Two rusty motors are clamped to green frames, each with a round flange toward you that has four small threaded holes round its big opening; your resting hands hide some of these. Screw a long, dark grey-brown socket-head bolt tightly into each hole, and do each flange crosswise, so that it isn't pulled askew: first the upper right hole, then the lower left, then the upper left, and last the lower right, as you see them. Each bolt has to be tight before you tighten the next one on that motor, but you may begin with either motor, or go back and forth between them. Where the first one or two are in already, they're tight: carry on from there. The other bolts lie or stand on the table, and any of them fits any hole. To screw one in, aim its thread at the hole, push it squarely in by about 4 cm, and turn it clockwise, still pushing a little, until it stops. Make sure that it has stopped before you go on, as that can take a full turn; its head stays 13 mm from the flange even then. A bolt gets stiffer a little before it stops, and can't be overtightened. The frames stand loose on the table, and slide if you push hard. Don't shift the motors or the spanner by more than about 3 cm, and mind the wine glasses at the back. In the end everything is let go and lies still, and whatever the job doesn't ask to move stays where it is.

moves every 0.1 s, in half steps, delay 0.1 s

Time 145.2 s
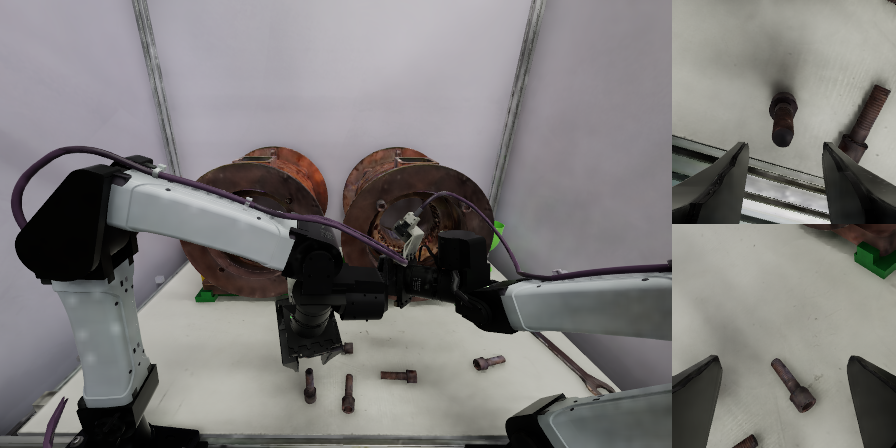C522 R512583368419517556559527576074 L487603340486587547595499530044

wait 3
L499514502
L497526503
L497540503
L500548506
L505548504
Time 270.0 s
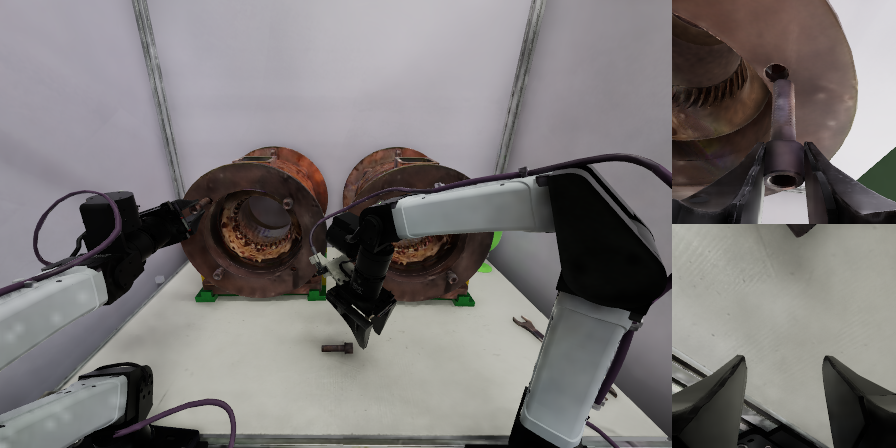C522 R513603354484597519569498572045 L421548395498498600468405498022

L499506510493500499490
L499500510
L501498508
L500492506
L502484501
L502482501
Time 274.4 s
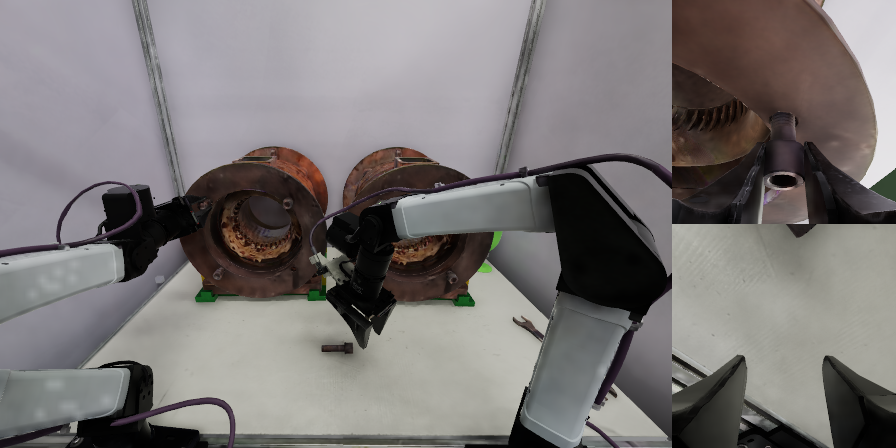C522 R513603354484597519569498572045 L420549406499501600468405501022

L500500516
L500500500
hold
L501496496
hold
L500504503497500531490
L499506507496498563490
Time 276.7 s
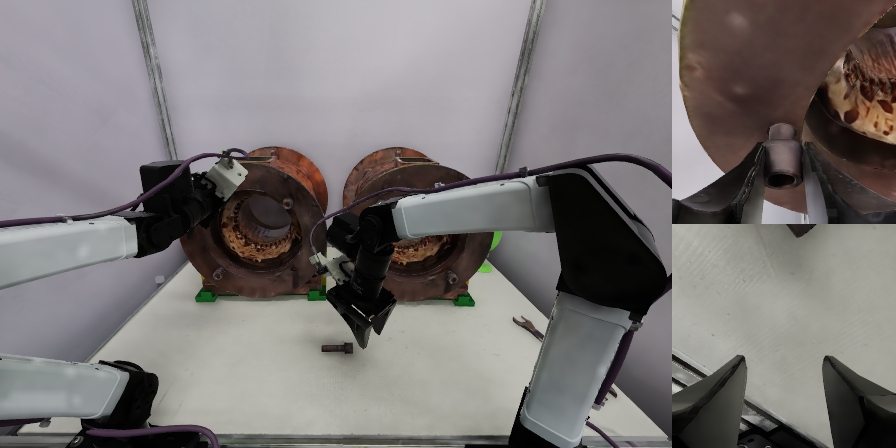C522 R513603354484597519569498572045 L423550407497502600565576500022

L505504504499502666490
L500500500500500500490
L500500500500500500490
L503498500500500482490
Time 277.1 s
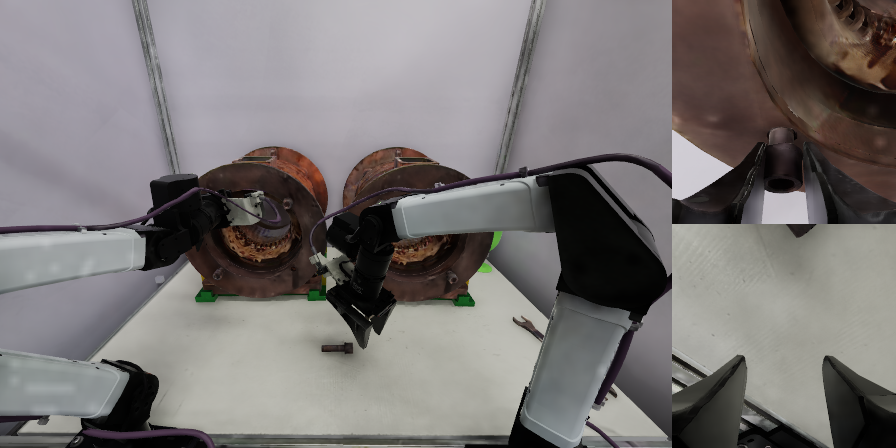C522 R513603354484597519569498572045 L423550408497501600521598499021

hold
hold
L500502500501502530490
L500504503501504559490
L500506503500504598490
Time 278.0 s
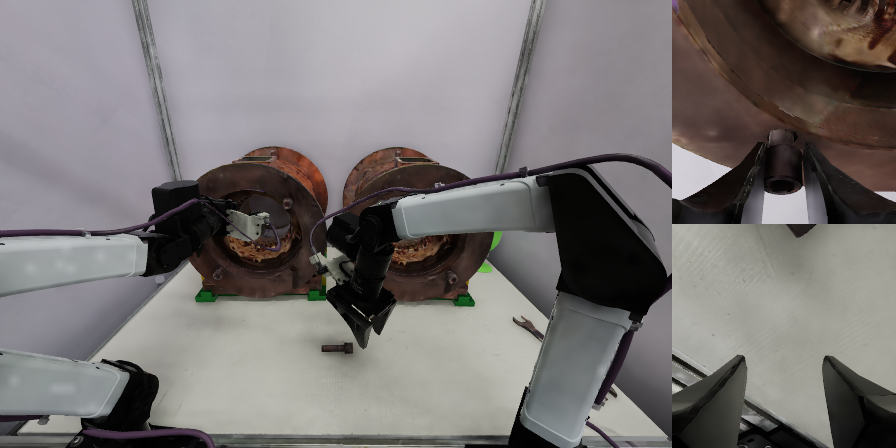C522 R513603354484597519569498572045 L423551408498502600491600498021

hold
hold
L497502500499500520490
L497502500500500543490
L499502502499500541490
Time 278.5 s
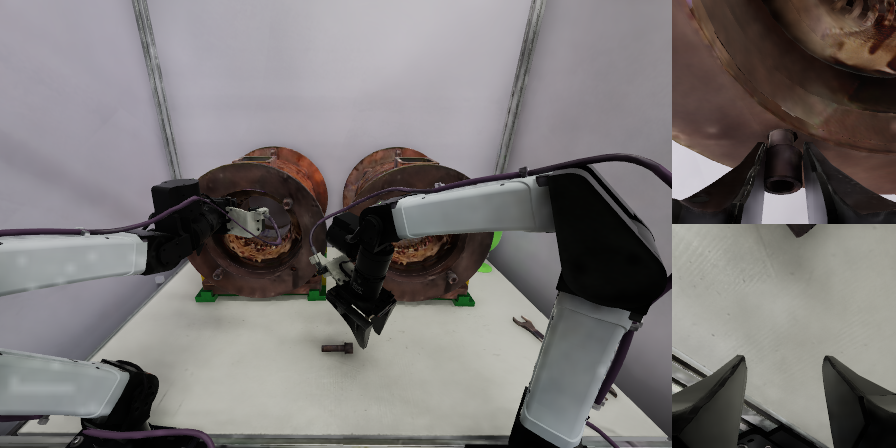C522 R513603354484597519569498572045 L423551408498502600492600498021

L499502502499500531490
L499502502501500520540
L499502502502500515540
L499502502502500513540
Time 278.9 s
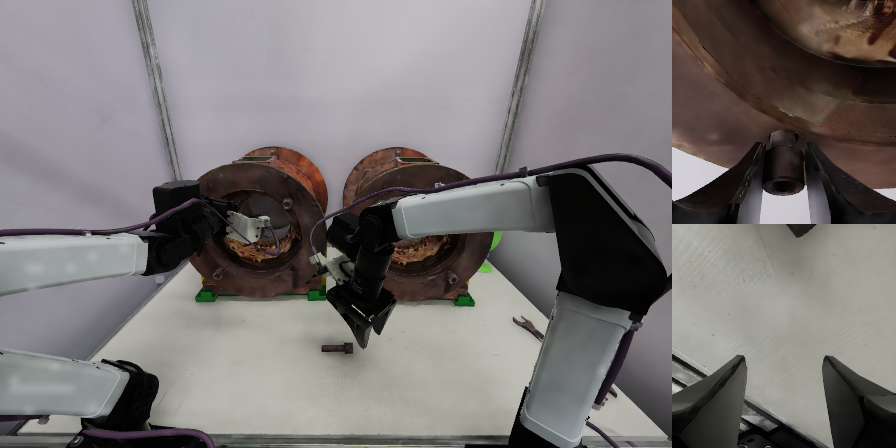C522 R513603354484597519569498572045 L423550408498501600481598498041

L497516500496500507516
L499530502490500505512
L499534502489502504507
L502534501490502502500
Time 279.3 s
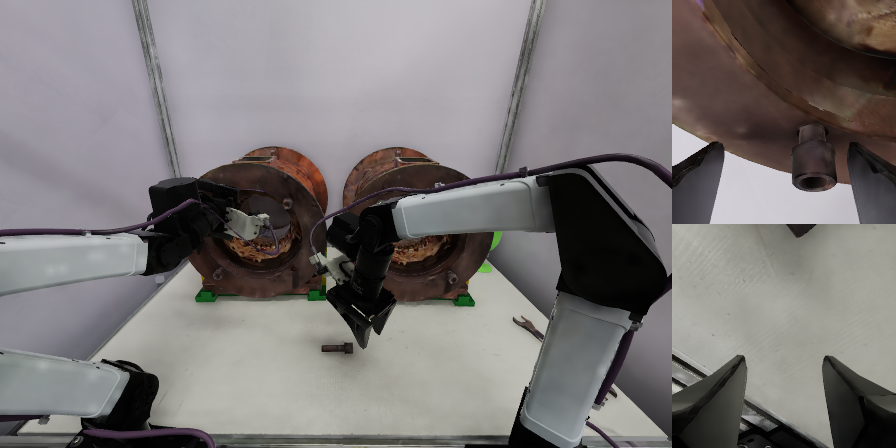C522 R513603354484597519569498572045 L423546408497497600477597502073

L502532501490502502500
L504524501492502501500
L503514487494502500500
L504510474
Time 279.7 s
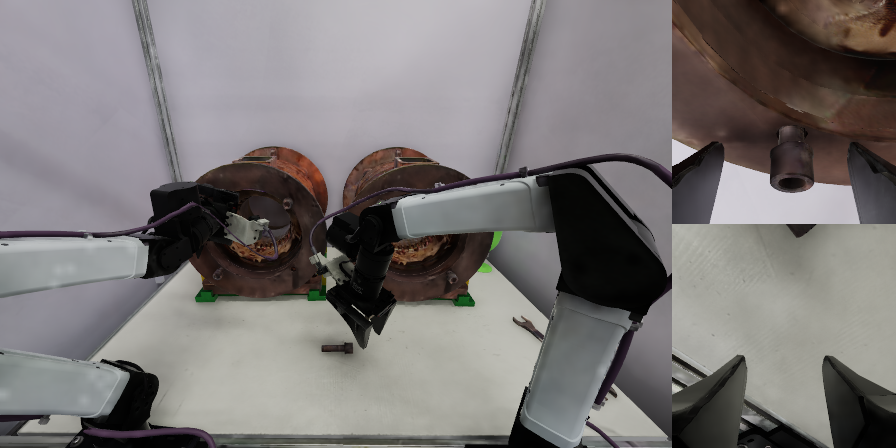C522 R513603354484597519569498572045 L422550408498500600476597500073

R488510511498488493500 L491514450499502486500
R477520520495476488500 L478516433500500473500
R447540539490446472500 L464530437502500443500
R424562551481418457500 L458544450500502418500
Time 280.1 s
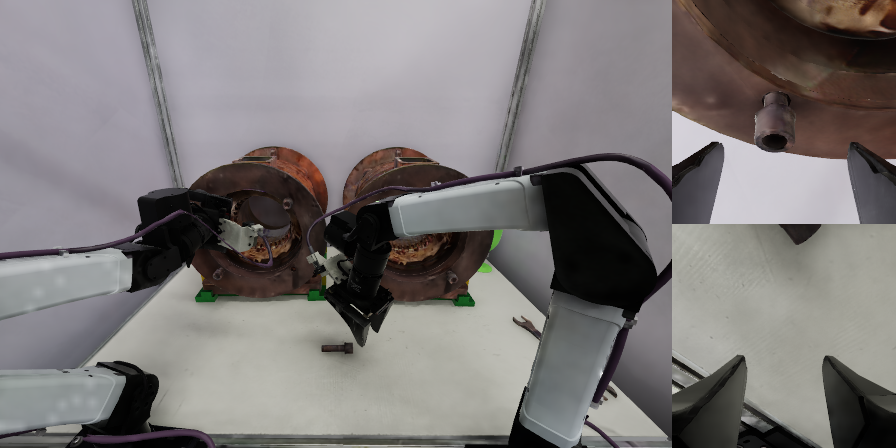C522 R511603356484597518566497575045 L420551400498500600481598500073

R412576546478398446500 L469556465498504395500
R417578534475390441500 L485558471497506381500
R449556516478406446500 L512548474498510371500
R475536505481424455500 L524542473499510367500
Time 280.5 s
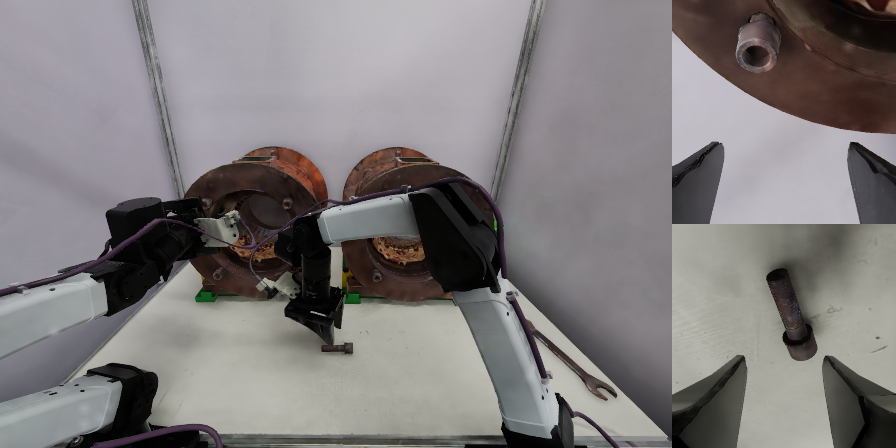C522 R493614366498600508527493596045 L415556393497498600525597503073

R509518492485452466500 L533536471498510365500
R525506490488472474500 L538534469496508364500
R528506490490484481500 L544532467495508363500
R522510490492490485500 L552532468495508363500
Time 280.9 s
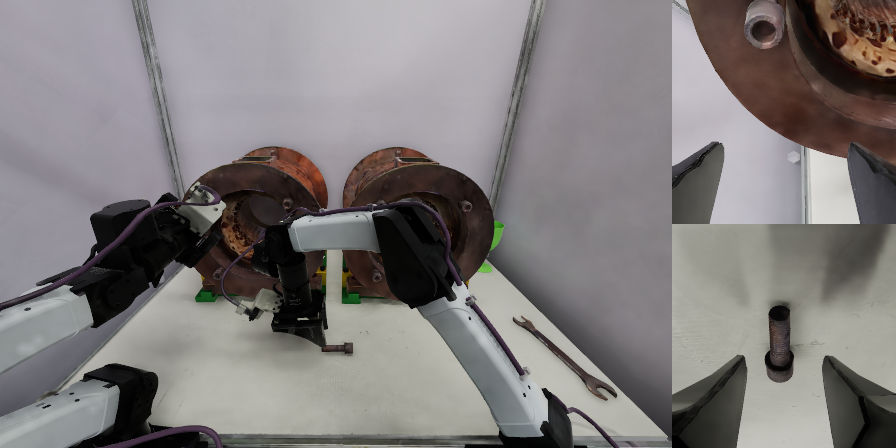C522 R490616366508600504503495600045 L418560389501497600576565502073

R515512492492492488500 L553528467493506364500
R514512493494494489500 L550526467492502363500
R511512494495496490500 L549522465491500365500
R508512494497498492500 L547518467491498365500
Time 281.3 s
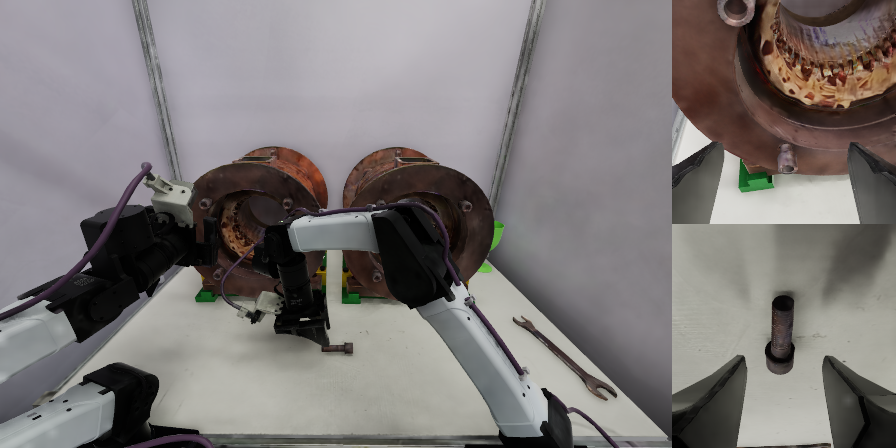C522 R492616366511599503500497600045 L428562384507497600599509493073

R504508495 L546516468491498367500
L542512470490496372500
L530508478491494394500
R496498499 L517504483493492417500
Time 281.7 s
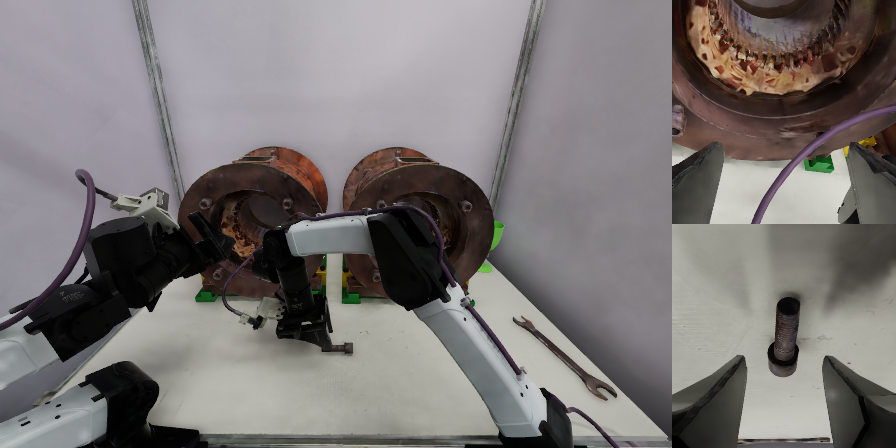C522 R493618365515599501499499600045 L438564379511496599587452489073

L501502493495488445500
L491500498498488466500
L489498501499490480500
L489498501499492489500
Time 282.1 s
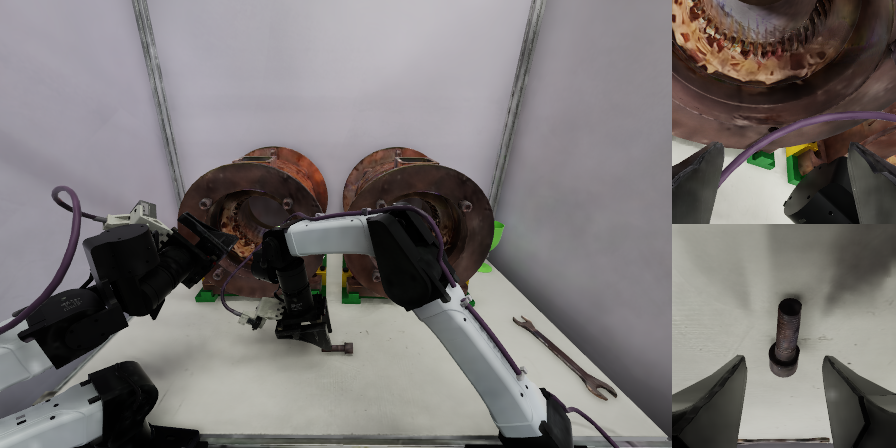C522 R493618365515599501499499600045 L440564377508497600571430492073

L490498499501494493500
L492498501500494494500
L493500499
hold
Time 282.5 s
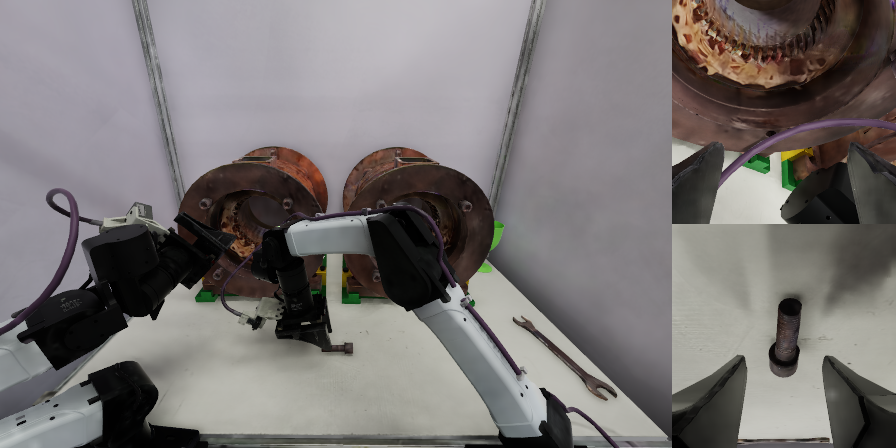C522 R493618365515599501499499600045 L439563377506496600569428493073

hold
hold
hold
hold
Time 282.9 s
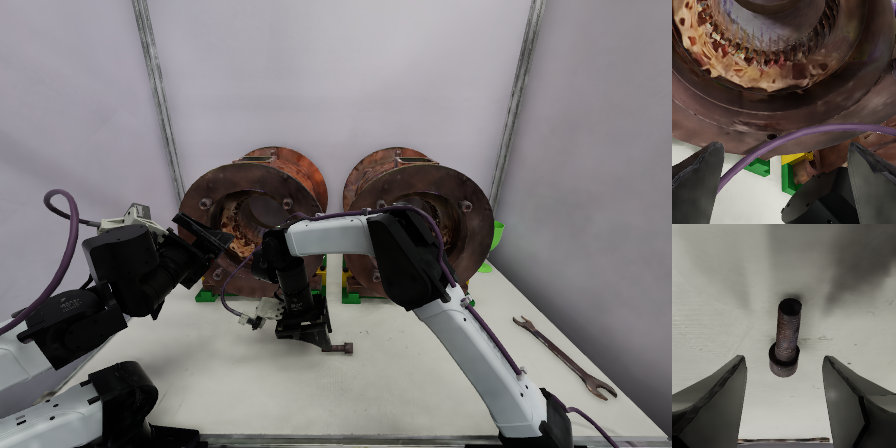C522 R493618365515599501499499600045 L438563377504497600568427495073

hold
hold
hold
hold
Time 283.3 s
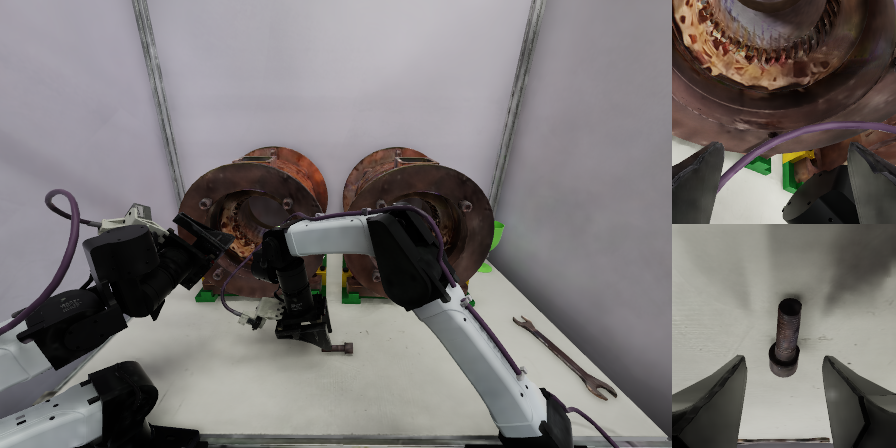C522 R493618365514599502499499600045 L439564377505497600568427495073

R499512502500506503500
R497526503499512504500
R500538503500516506500
R507550504499518504500
R513556501497514500500
R510552504497510500500
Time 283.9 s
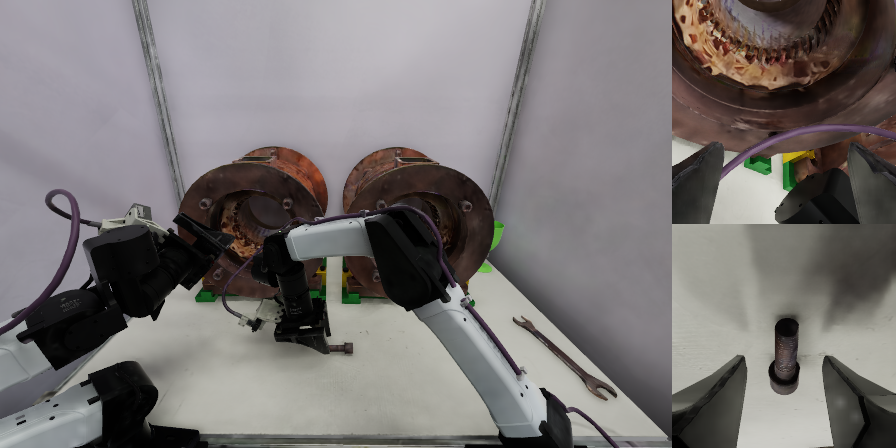C522 R492621365513599503503497600045 L439564377505497600568427495073

R507542504497506500500
R511540502497502497500
R514530499495502496500
R514518499495502496500
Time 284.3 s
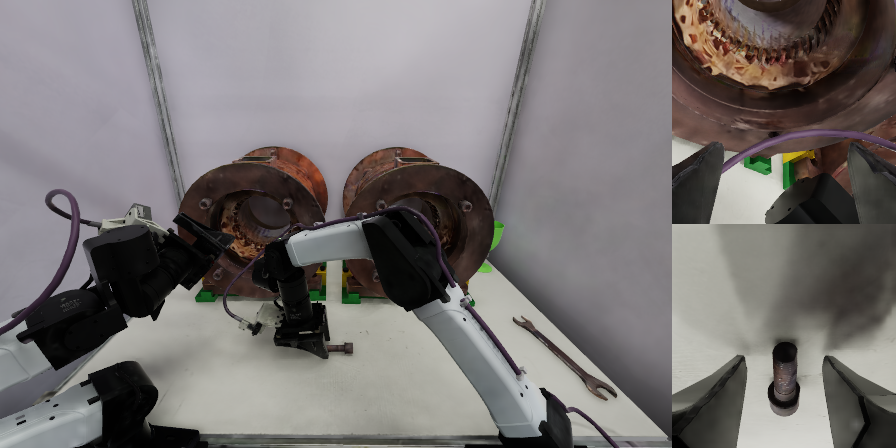C522 R491625366511599504504496600045 L439564377505497600568427495073

R514516499495504496500
R516514500495504496500
R516514500495504496500
R516516500495504496500
R514514499495502496500
R514514499495502496500
R514514499495502496460
R513514498495502496460
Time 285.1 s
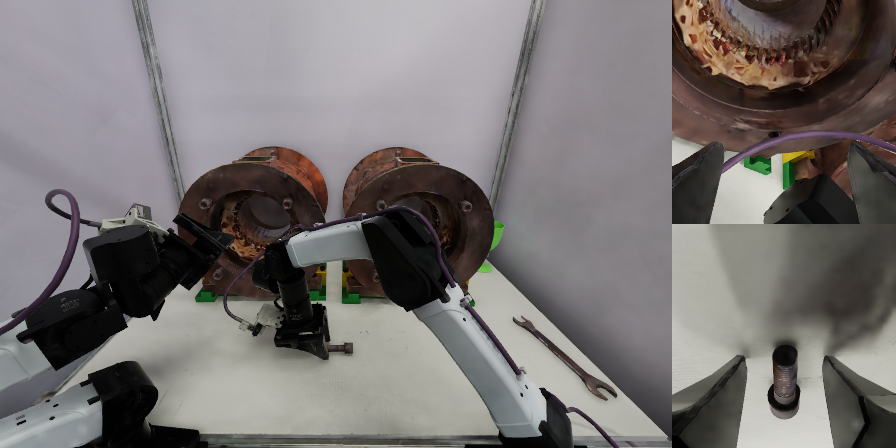C522 R491625366512599504504496600038 L439564377505497600568427495073

R508512499497502497469
R505508497497502497488
R507508498497500497488
R506508500497500497488
R507510498
R506508500
R504508498
R504508498
R506508500
R506508500
R505508497
R506508500
R507496498 L499490502501502498500
R507482498 L496484502501504496500
R503460497497510503490 L492466503501508490500
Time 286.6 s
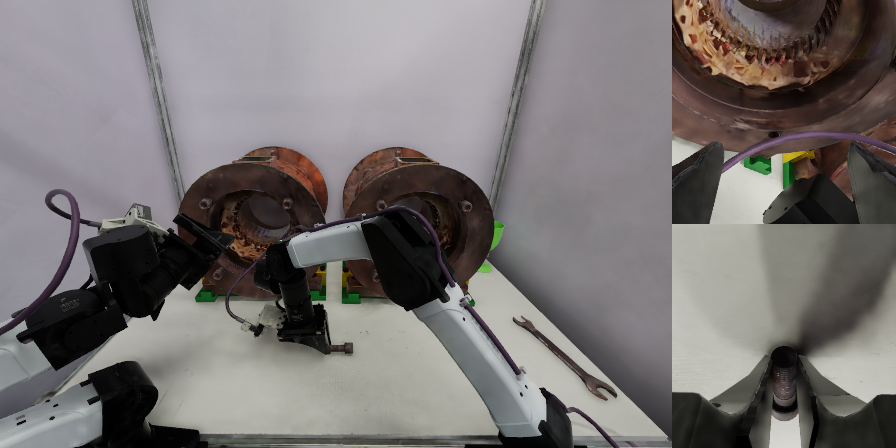C522 R492625366512599503505496600013 L439564377505497600568427495073

R501440496499518507490 L489448504500514484500
R492436493503540521490 L493436502497520479500
R484436491507558532490 L503438500496528478500
R478436489510574543490 L518446500490536475500
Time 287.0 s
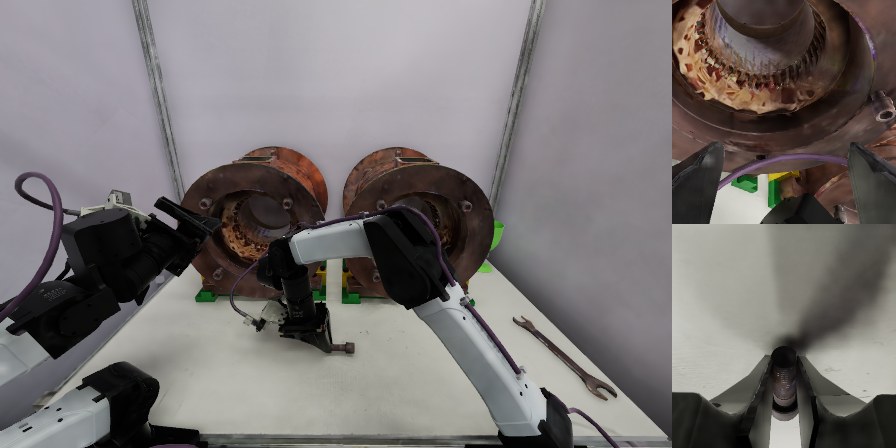C522 R493624365511599500515498599013 L432554378502493600563423493073

R471430491512582553490 L527450500488542471500
R460428497514588560490 L536444495488548465500
R453430502513590564490 L543436490487552460500
R452430506510590567490 L558434482485558453500
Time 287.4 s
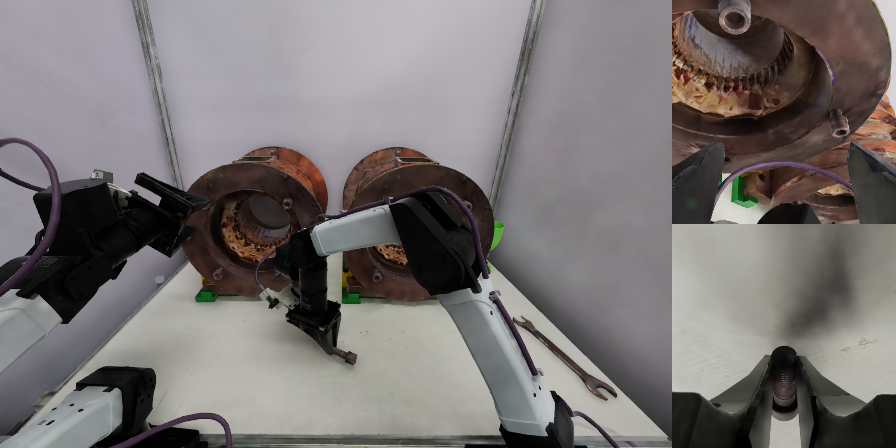C522 R494621363495600502550501586013 L430544379511495599552415490073

R452428509508588570490 L569436475484562449500
R454418513504586572490 L585456466481560446500
R452408519504586575490 L595470461478558446500
R453396523503584579490 L598490458477550451500
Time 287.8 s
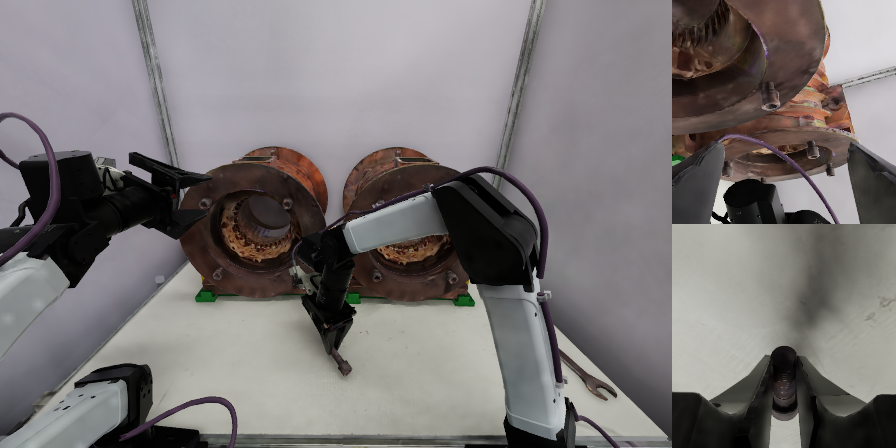C522 R494617361476597509580515558013 L437535377532496595529405486073

R458386524500580582490 L595500458478542455500
R468372528497578585490 L583512466479530463500
R472358532496574590490 L569526475481518467500
R481342537495570591490 L557538489478508473500
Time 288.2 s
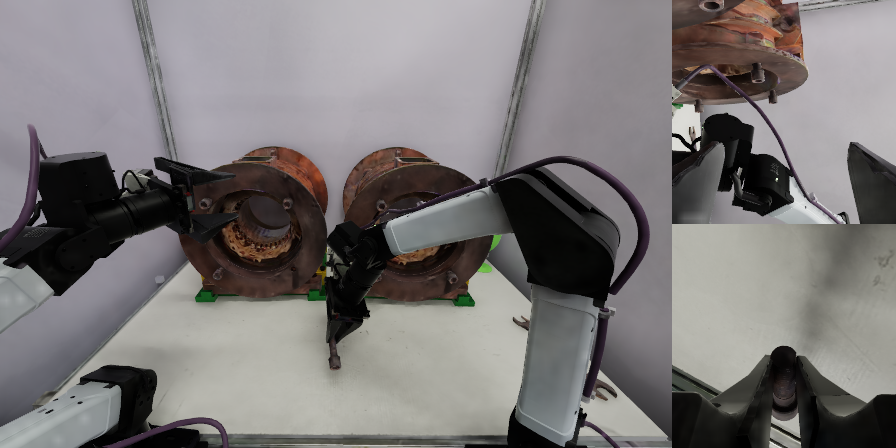C522 R496609362456588521589540520013 L454534368557495582506401490073

R490328536495564591490 L552540495481502476500
R500316540496554590490 L552536495486498477500
R510312538496548587490 L554534496490496478500
R515314534497536580490 L556536496491496477500
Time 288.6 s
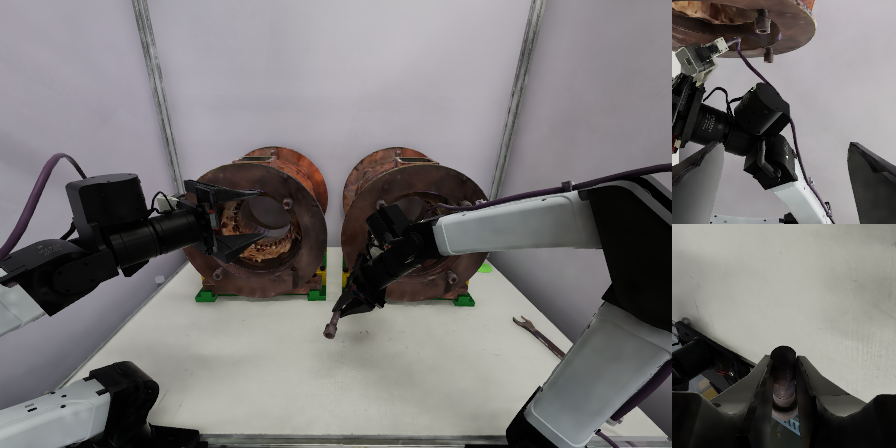C522 R500592367440572535573568487013 L466542363566499575497400502073

R519320527498528572490 L557536499491494477500
R511346518501516559490 L560538501491494477500
R504366511505508549490 L564540500490494478500
R492390503510500538490 L565540498493494478500
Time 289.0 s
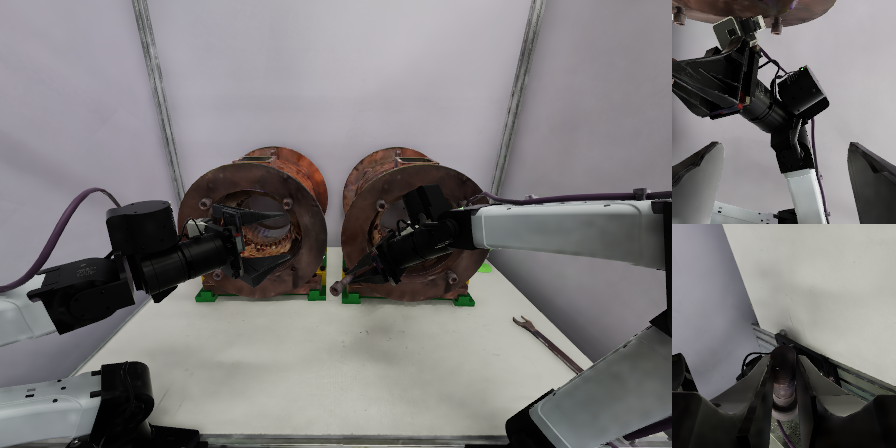C522 R507577372432558545548581468013 L477550358570500571491401509073

R485404502515496529490 L563536494493494478500
R482412500520494523490 L561532494494496476500
R483414501523494520490 L558526495495496475500
R485414502525494519490 L542512497495496475500
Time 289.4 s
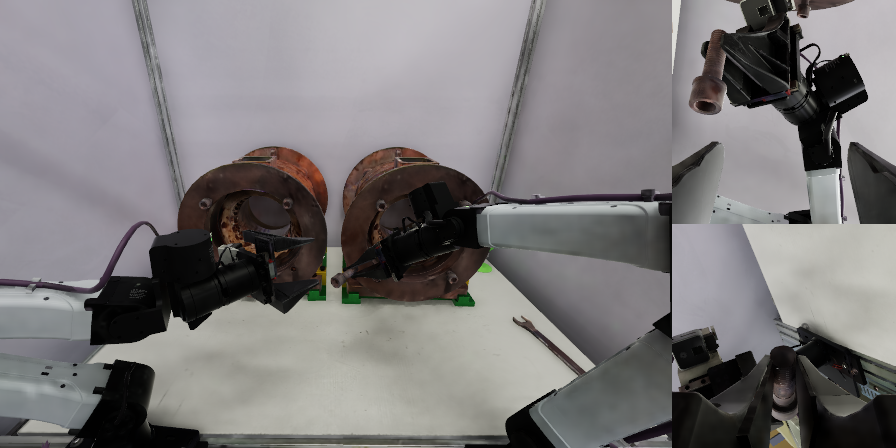C522 R507574372430556543543582463013 L490561355572502569489402515073

R486414504525494519490 L530500497498496475500
R486420504525494517490 L510484501500494476500
R488438508521494513490 L496476505501494480500
R492468506512496508490 L492484506502496486500
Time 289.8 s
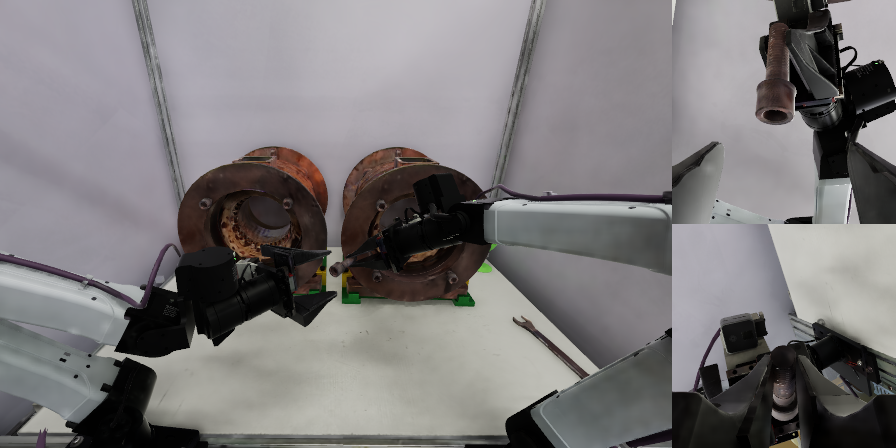C522 R506566372426548546538587470013 L496564354573500569484403517073

R498496506 L492494506499496492500
R500512503 L493500505500498494500
R500514503 L493504505
R500516503 L495506503
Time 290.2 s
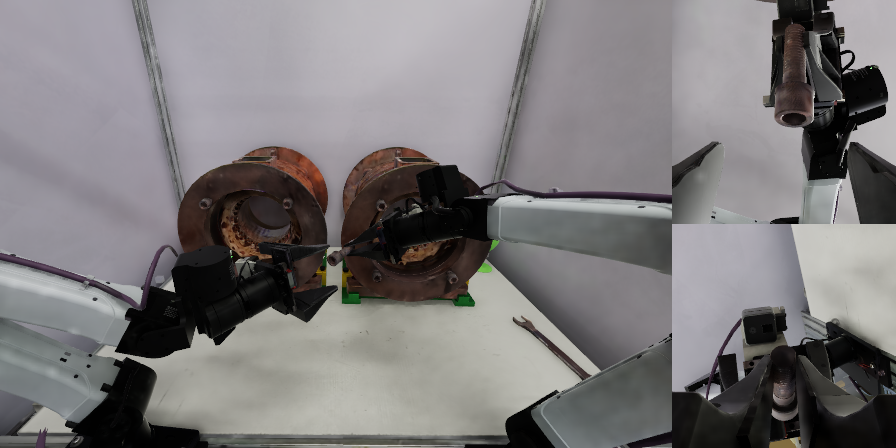C522 R505562372423543547535590475013 L496562354572497569480403516073

R500516503 L496504502
R500516503
R502514501
R502512501
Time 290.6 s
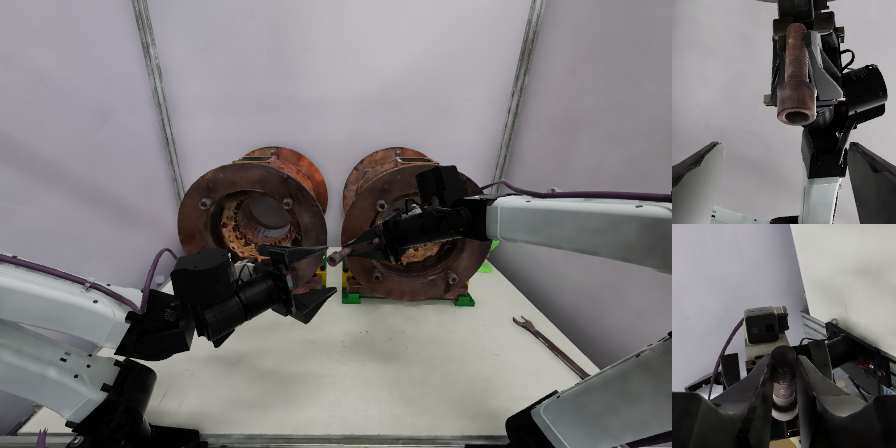C522 R505562372423544547536590474013 L495563354572497569479404517073

R503510500
R503508500
R501508498
R503508500
R501508498
R503508500
R501508498
R502504501
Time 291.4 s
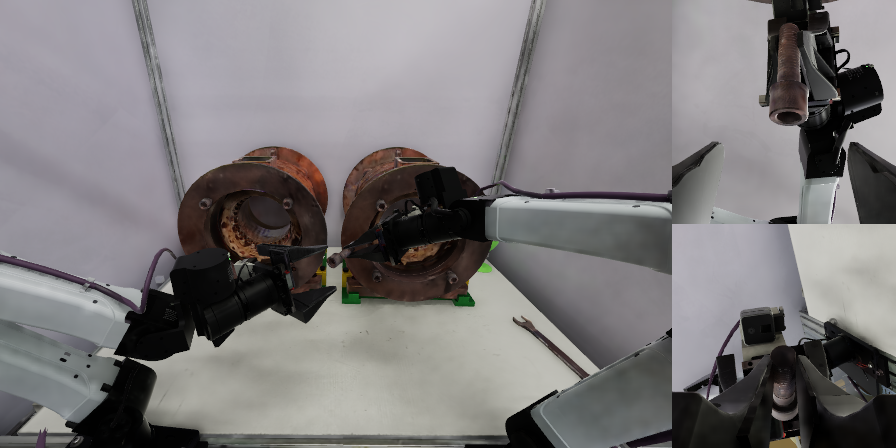C522 R505563372423544546536590474013 L495562354572496570479404516073

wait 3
L506484502501502496500
L512466505502504489500
L518466516502504489500
L527466521505506488500
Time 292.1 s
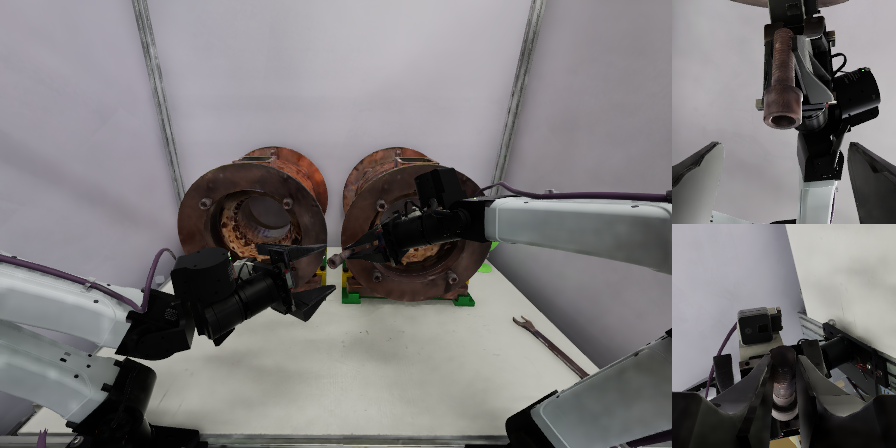C522 R505564372424545546536589473013 L495562355571496571478404516073

L532464525505506488500
L534460525505506488500
L528456516506508490500
L525454511508506488500
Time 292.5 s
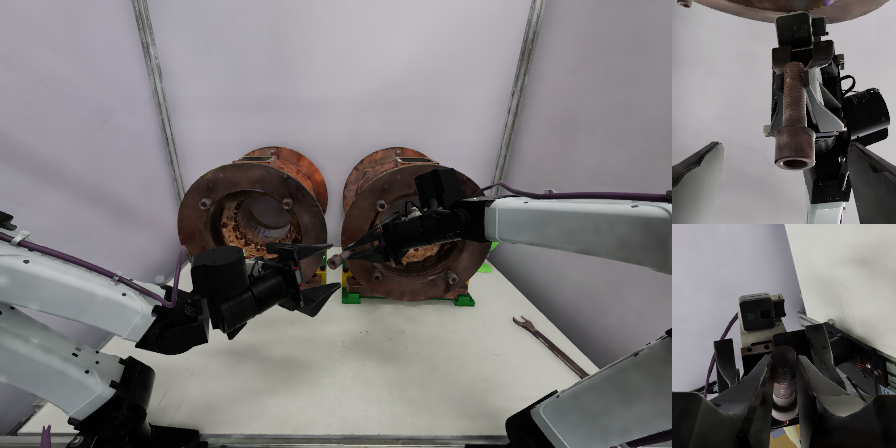C522 R505564372424545546536589473013 L498565361570498572480404517073

L516474503504506493500
L513496498500504500500
L510494495
L510492495
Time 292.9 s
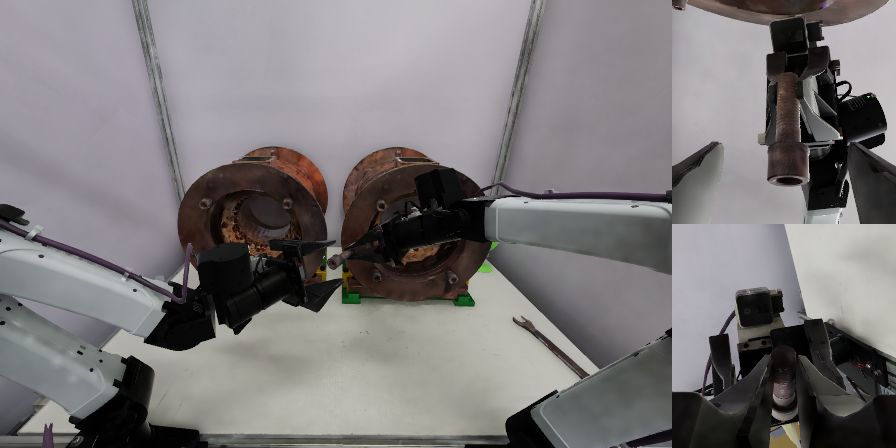C522 R505564372424545546536589473013 L499564362570497572479404516073

L510492495
L508492497
L508492497501504498460
L510492495501504498460
L508492497501504498460
L508492497501504498464
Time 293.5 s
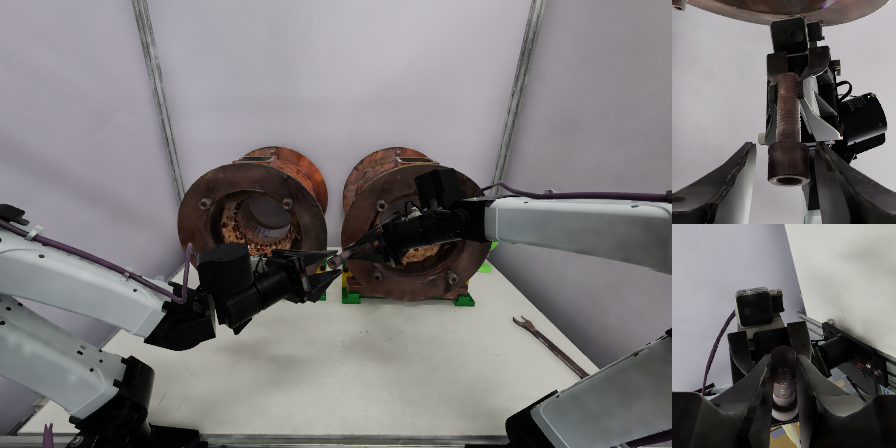C522 R505564372424545546536589473013 L499564362570497572479404516033

L507490498501504498469
R499494502 L507496495502504501479
R499494502 L507496495502504501479
R499494502 L507496495502502501479
R499494502 L505496497
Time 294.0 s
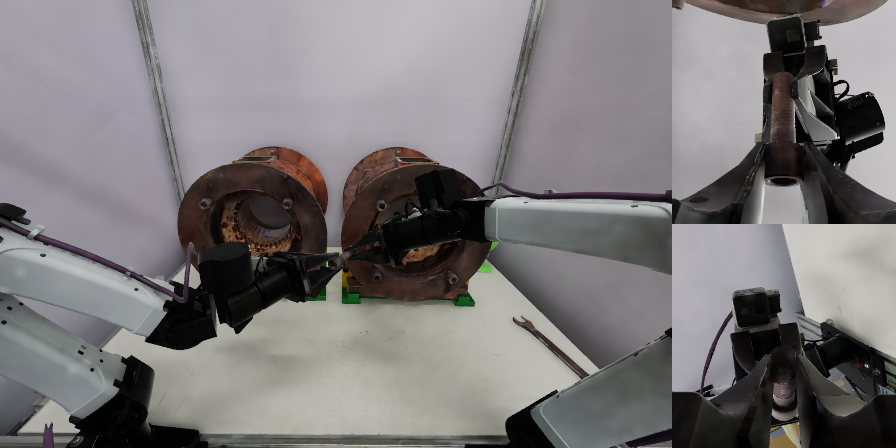C522 R506564372424546546537589472013 L499564363570496571478404516021

R499494502 L503496497
R497494500 L503496497
R497494500 L503496497
R497494500 L503496497
R497494500 L500496497
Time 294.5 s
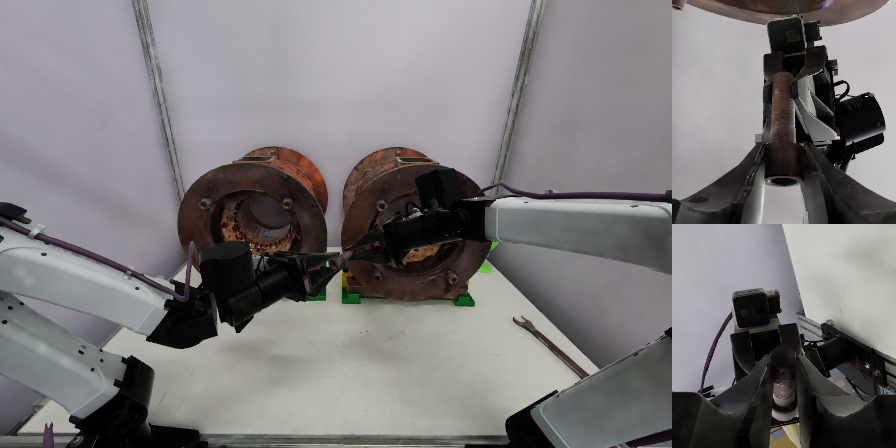C522 R506564373424546546537589472013 L499563363570497572479404516021

R497496500 L501496496
R497496500 L501496496
R497496500503500500538 L500496497
R497496500503500500538 L501498496
R498496499503500500533 L500496497
R498504496 L496488502502498494490
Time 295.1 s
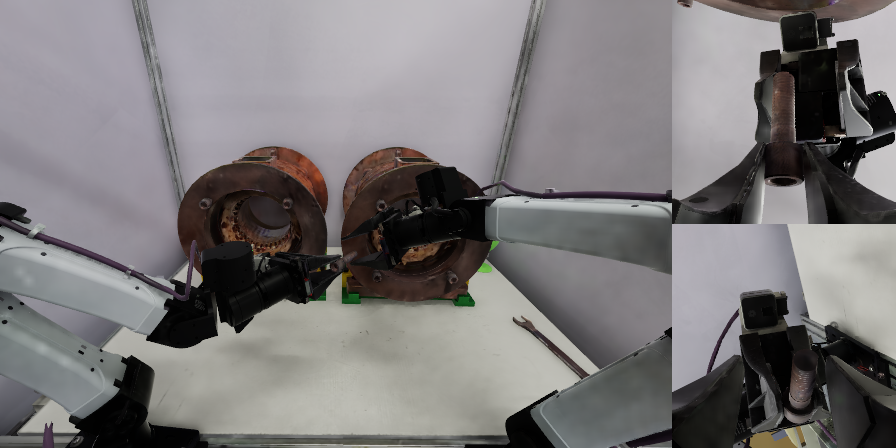C522 R505563373424544548535590474049 L500565362571499570482403517022

R501512493 L493484505501496493490
R501510493 L493486505501496493490
R502510494 L493486505501498493490
R512506495 L493486505501498493490
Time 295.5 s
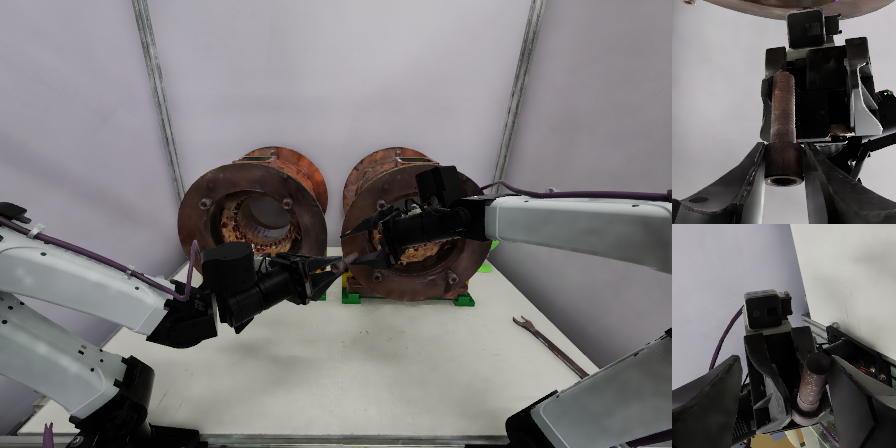C522 R505562373424543548535590474050 L500565362571499570482403517022

R524502494 L495486506501498493490
R540508487 L494486500501498493490
R554510481498498499500 L493490496500498494490
R549522474500494500494 L486494488
R536542465496490499494 L482498484
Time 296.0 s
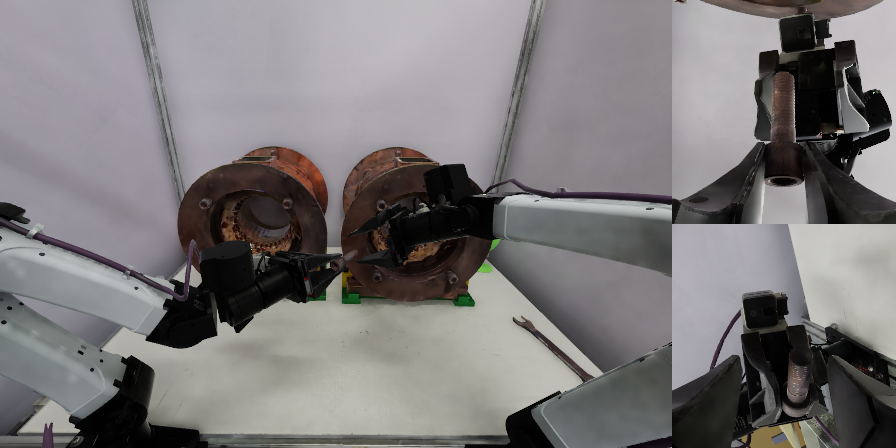C522 R510561373425543550535590474050 L500563362571497570480403516022

R518548468493490496500 L474514488499494504490
R508538478491490498500 L467540498499488513490
R505524485496494499500 L451586532499474531490
R505520488496494499500 L440620559502462547490
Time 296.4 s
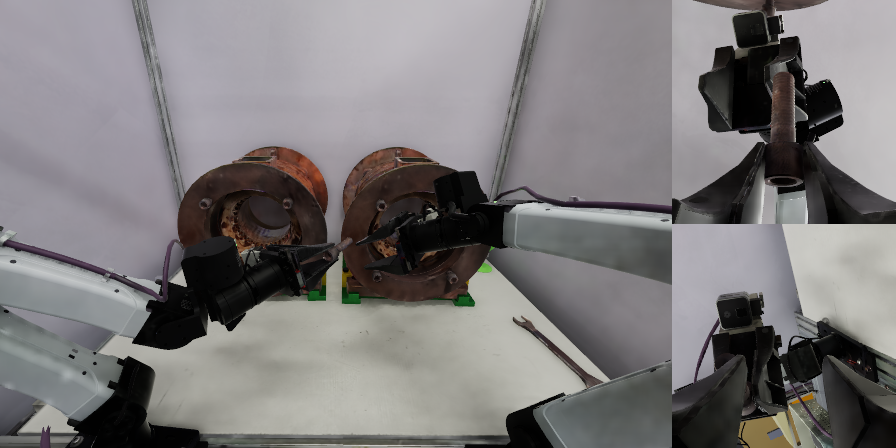C522 R512564370424544548536590475045 L496558360570490571474404512022

R506520490496496499500 L425644586505450558490
R508520491 L414652605507440565490
R505518491 L408652608510438567490
R505512494 L407638607513438564490
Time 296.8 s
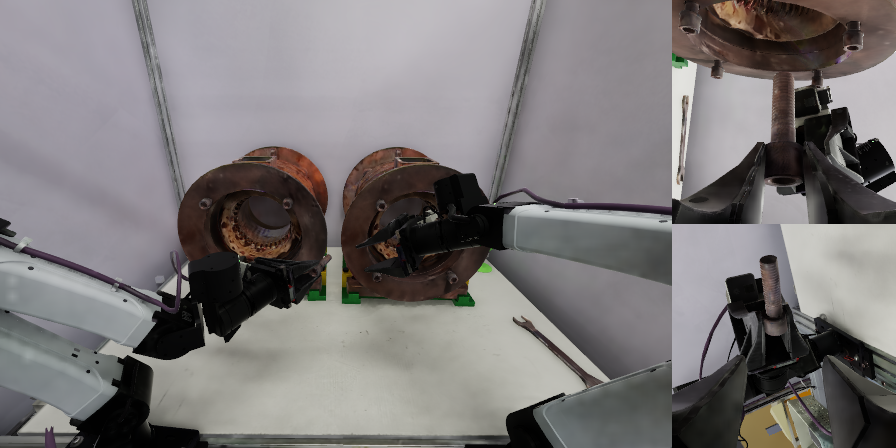C522 R512566369423544546536590474045 L487574371553502585494400507022

R501504496 L406614602517442557490
L408596597520444550490
L423560579519456535490
L438532565519466524490
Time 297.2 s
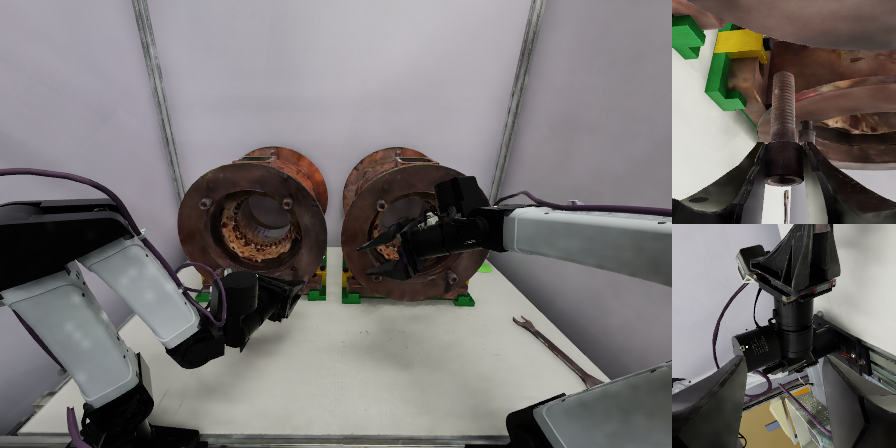C522 R513566369423545546536589474045 L476596387526512596524403505022

L458496543516480512490
L475482532513488503490
L486486517509492502490
L492498509503496503490
